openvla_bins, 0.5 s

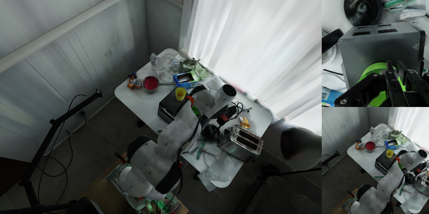R 287 62 1061, -8 40 91, -74 59 -33, 15. Camera 1268, 0 -45 -89

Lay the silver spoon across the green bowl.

129 124 131 129 126 122 0
